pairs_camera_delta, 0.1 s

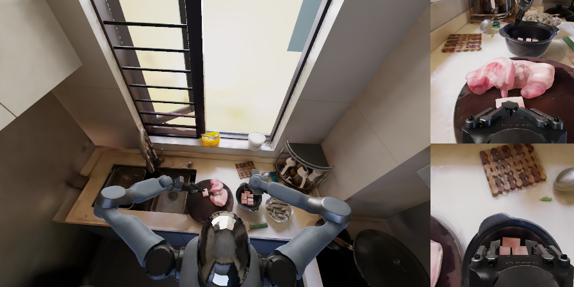R 237 321 1200, 1 36 93, 100 7 -4, 43. L -80 340 1219, 80 30 51, 12 76 -64, 0. Camera 1433, 2 -64 -76

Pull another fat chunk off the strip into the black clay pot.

R: position x=+0 y=-3 z=-5 rotation rx=-0.1 ry=-0.1 rz=-0.1 grip=+1 | L: position x=+0 y=+0 z=+0 rotation rx=+0.0 ry=-0.1 rz=+0.1
